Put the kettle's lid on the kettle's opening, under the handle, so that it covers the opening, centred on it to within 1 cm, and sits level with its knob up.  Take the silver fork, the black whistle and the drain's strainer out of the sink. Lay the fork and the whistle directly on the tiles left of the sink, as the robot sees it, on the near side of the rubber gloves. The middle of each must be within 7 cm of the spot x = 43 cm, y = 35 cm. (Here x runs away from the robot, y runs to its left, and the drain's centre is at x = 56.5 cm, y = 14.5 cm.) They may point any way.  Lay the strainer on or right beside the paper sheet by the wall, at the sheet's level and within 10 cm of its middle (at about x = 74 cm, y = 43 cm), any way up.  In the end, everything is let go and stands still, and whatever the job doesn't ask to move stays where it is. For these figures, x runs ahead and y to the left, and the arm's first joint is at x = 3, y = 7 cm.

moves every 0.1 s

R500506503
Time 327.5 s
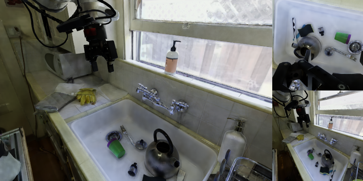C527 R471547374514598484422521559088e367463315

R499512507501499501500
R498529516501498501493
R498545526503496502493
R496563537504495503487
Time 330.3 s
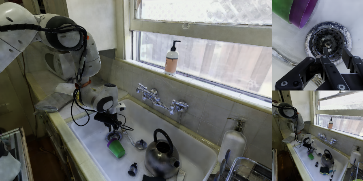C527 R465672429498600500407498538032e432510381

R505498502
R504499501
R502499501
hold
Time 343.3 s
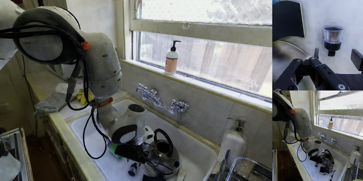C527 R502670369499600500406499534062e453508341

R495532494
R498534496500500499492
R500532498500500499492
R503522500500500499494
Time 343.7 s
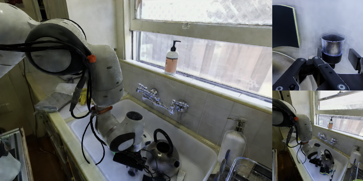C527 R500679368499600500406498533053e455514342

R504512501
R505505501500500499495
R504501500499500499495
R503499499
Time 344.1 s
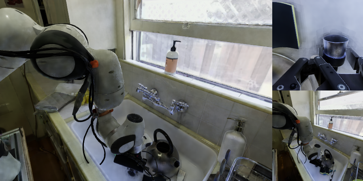C527 R501681368499600500406499533048e456517343

hold
hold
hold
hold
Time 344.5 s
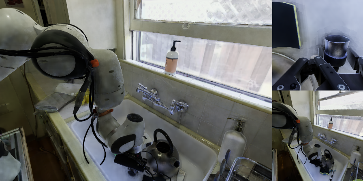C527 R501681368499600500405499532048e456517343

hold
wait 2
R499500501500501500460
R499500501500501500460
R499500500500501500460
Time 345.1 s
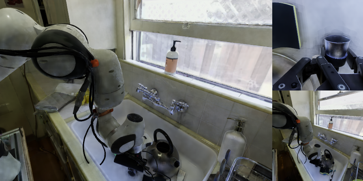C527 R501681368499600500406499533042e456517344

R499500500500500500460
R499500500500500500460
R499500500500500500460
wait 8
R499493500
R499486501
R495467504
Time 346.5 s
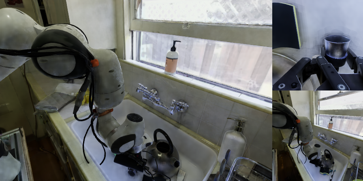C527 R501680368500600500406500533042e455515344

R491448508
R476433520500499500490
R461424529500498501490
R445425537499497501490
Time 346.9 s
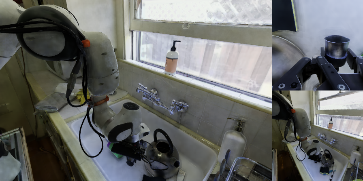C527 R497667375502600502405501532042e449504345

R435429540498497502490
R430433540498497502490
R430436539497497502490
R433437537497497502490
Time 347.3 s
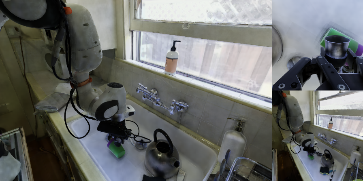C527 R479650391501600503404501528042e436489351

R435438536497497502490
R436439537497497502490
R436441537497497501490
R435447538497497501490
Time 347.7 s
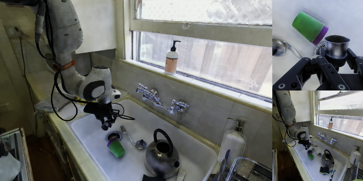C527 R460636406500600503403500524042e422478352

R434451539497497501490
R432458540497497501490
R431463541497497500490
R430470541497497500490
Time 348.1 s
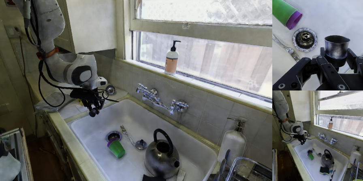C527 R439625421500600503402500520042e409472354

R430476542497497500490
R430480543497497501490
R432483546497497501490
R433484549497497500490
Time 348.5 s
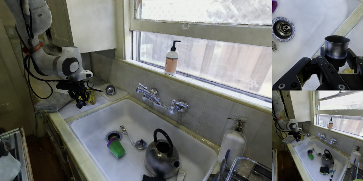C527 R416621435500600502401500517042e401470357

R434485551497497500490
R444498546497497500490
R453510540497497501490
R473531527497498501490
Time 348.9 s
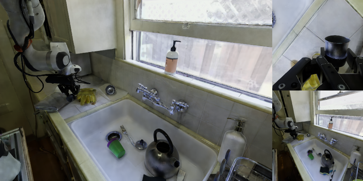C527 R398619447501600503401501513042e398472363

R489548517496499501490
R500549511497500501490
R504543511
R504531511
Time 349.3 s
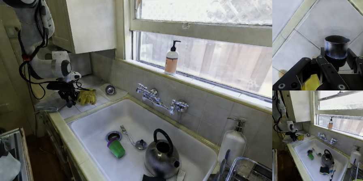C527 R395631448501600500401501513042e401479372

R503521511
R502511511
R502504511
R502500510500500500518
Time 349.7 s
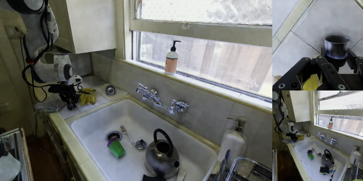C527 R395636448500600500401500513042e403482376

R503499509500500500518
R503499508500500500518
R503499507500500500512
R503500505
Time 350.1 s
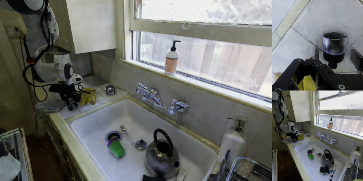C527 R396636450500600501401500513060e403482376

R502501503
hold
hold
R501500498
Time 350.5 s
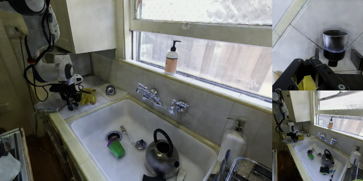C527 R396636451499600501401499513060e404483377

R501499498
R501499498
R501499499
hold
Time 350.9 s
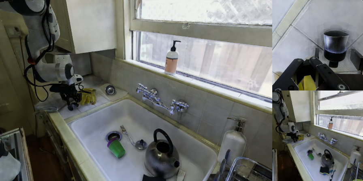C527 R396636451500600500401500513060e404483377

hold
hold
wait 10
R499491499
R499484499
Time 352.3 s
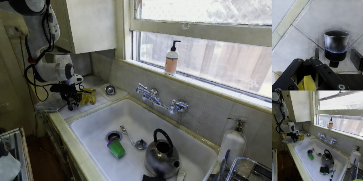C527 R396636451499600500401499513060e404483376

R502465499
R506449498
R527450494500496498500
R547457489501492497500
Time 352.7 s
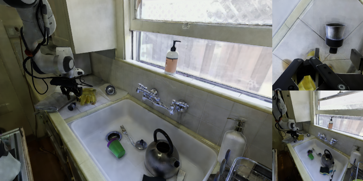C527 R400624453499600500401499511060e403478370

R569474483501489496494
R583489480501488497495
R589499481500487497493
R591503483500486497500
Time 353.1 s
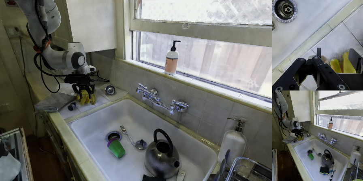C527 R425619447502600500400502499053e407475363

R591503488501486497495
R590503493501485497500
R590510494501484497495
R591516494501484497500
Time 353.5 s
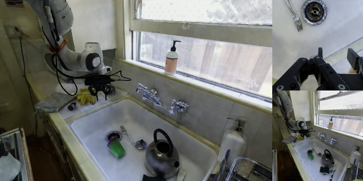C527 R449618443505600502401505487049e413476359

R585534490501481497500
R580549487501479496500
R567568485502477496500
R557581486503476495500
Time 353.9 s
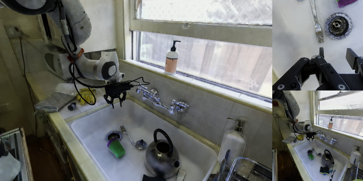C527 R476628434509600502406509466046e426485360

R545591487504477496500
R537596489504478496500
R528593494504485497500
R522589498504491498500
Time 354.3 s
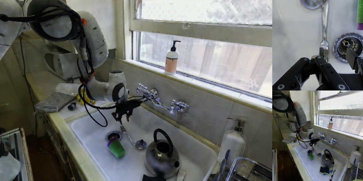C527 R486653427510599504414511450046e439500363

R515570504503495498500
R510553509503496498500
R506532512503497497500
R504518513503497497500
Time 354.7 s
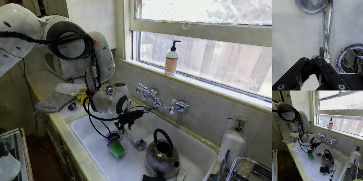C527 R489668426509599505415510448046e444512367

R503509511503497497500
R501506508503498497500
R500506506502498498500
R499507505502498498500
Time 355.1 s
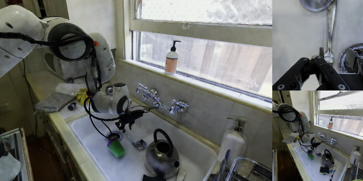C527 R490668427511599506416512447046e444514368

R498507504
R499506503
R499504502
R501502501
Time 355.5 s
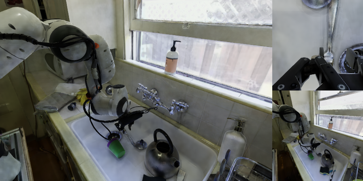C527 R489670428511599507417513446046e444515369

R501499501
hold
hold
hold
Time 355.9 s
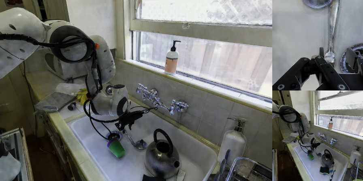C527 R490670429512599507417514447046e444516369

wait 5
R502507497
R504515495
R506526495500499500490
R509536497500499500490
R509538501501499500485
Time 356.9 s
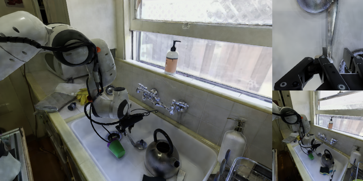C527 R490673426511599506416513447035e445518369

R508537504501499500492
R507527506501499500494
R506517506
R506509505501498499495
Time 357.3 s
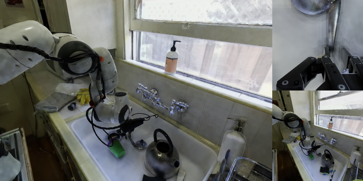C527 R491682426511599506416512447027e447526370

R505505504501498499495
R504503503
R503504502
R503504502
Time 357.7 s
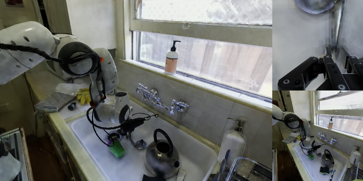C527 R492682427511599506416513447023e447526370

R502504501
R501503501
hold
hold
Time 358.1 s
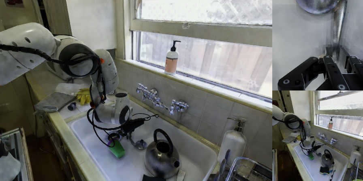C527 R492683427512599507417513446023e447527370

hold
R499500500500500500477
R499500500500500500477
R499500500500500500481
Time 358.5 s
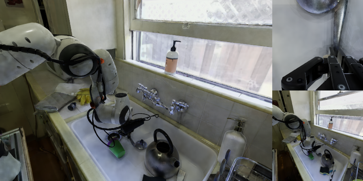C527 R492683428512599507417514446010e447527371

R500499499500500500489
R500499499500501500491
R500499499500501500491
R500499499500501500491
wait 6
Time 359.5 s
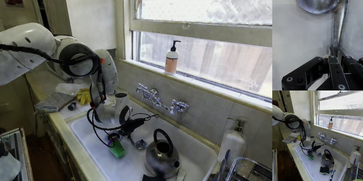C527 R493683428512599507417514446009e447527371

hold
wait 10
R492498499
R486496499
R479486499500501500491
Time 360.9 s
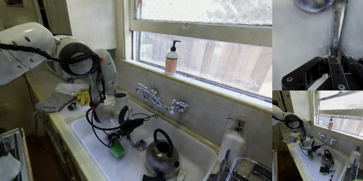C527 R490683428512599507416514447009e446526371

R475476499500502500491
R475453498500506500491
R477433497500510500491
R472417496499520500491
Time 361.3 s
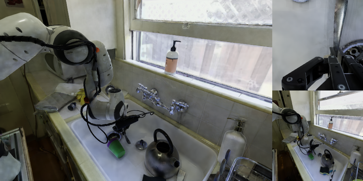C527 R484674429512599508413514454009e441516373

R465408494499528500491
R456407492497534500491
R450408490496536500491
R446412490496537500491
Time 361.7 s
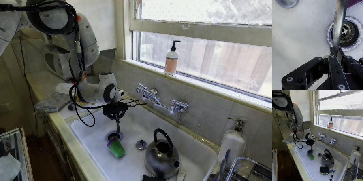C527 R473649431513599505402514486009e428495371

R445416491496538501491
R448429492496535501491
R451441495497531500491
R448454500497529500491
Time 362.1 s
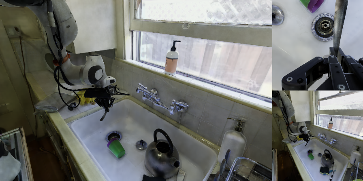C527 R457630432513599499403513521009e411479366

R445462505497528500491
R435471513497529500491
R427476520498530500491
R422482525498530500491
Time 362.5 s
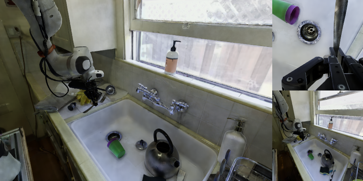C527 R436622436512599495414513550009e401474364

R421486527498530501491
R435498523497525500491
R451508520497521500491
R474527514497513500491
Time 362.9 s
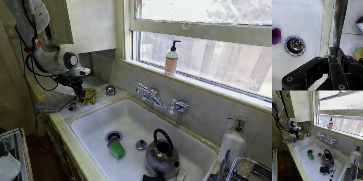C527 R415622442510599493430512570009e394473366

R490544511497507500491
R500547510497503500491
R505544512
R507534514
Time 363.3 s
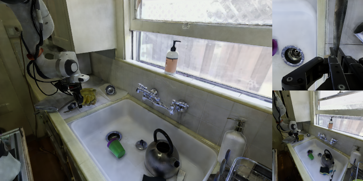C527 R412633441508599489434513574009e396478373

R506525515
R505515515
R505508514501497499491
R505505513501497499517
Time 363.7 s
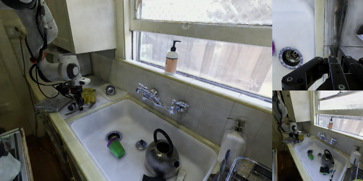C527 R412637441508599489434513574009e397481377

R505503512501497499517
R505503511500497499516
R505503511500497499508
R504504509
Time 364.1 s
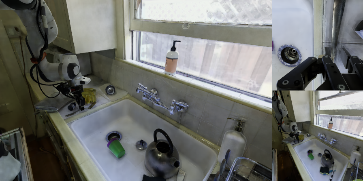C527 R413637443508599490434513574026e397481377

R503504506
R502504502
R501502500
hold
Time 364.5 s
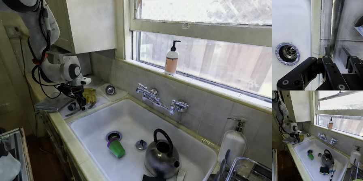C527 R414638445509599490433513573026e397483379

R500498498
R500498497
R499498497
R499498498
R499498498
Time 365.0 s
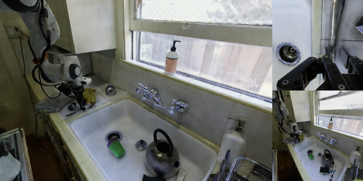C527 R414638445509599490433513573026e398483379

R499498498
R499498499
R499498499
R499498499
R500498499
R500498499
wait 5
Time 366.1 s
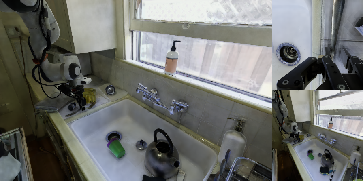C527 R414638445509599490433514573026e398483379

hold
hold
hold
hold
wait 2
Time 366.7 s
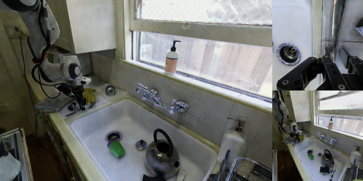C527 R414637444509599489433514572026e398482378

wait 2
R499494501
R499487502
R499469503
R499454503
R506453501497495500500
